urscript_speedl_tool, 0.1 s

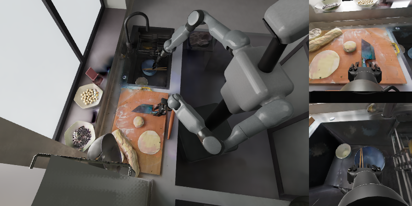R -15 1360 1030, -47 88 -10, -2 11 99, 34. L 1 1222 495, -50 86 8, 14 -1 99, 50. Camera 1468, 0 90 43, 100 0 0

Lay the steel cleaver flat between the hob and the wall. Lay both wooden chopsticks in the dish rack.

speedl(in_tool([0.000, 0.001, 0.040, 0.00, 0.00, 0.00]), a=5) # right
rq_move(158) # right
speedl(in_tool([0.033, 0.004, 0.052, 0.00, 0.00, 0.00]), a=5) # left
rq_move(114) # left
